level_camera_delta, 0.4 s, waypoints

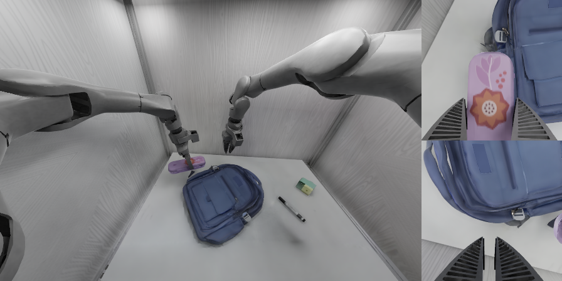R 108 472 588, -5 98 21, -98 -1 -21, 18. L -128 512 530, 16 98 11, 33 5 -94, 84. Base. Camera 675, 0 55 83, 100 0 0

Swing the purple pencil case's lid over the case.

R500500500500500500499 L503487498501503500494 B500500500
